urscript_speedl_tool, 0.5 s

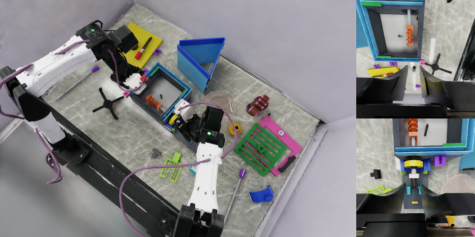R 30 786 168, -54 72 44, 65 1 76, 45. L -183 707 321, 33 90 -28, -65 0 -76, 35. Camera 883, 0 97 25, 100 0 0

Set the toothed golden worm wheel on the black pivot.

speedl(in_tool([-0.003, 0.000, 0.002, 0.00, 0.00, 0.00]), a=5) # right
rq_move(120) # right
speedl(in_tool([0.000, 0.000, 0.000, 0.00, 0.00, 0.00]), a=5) # left
rq_move(153) # left
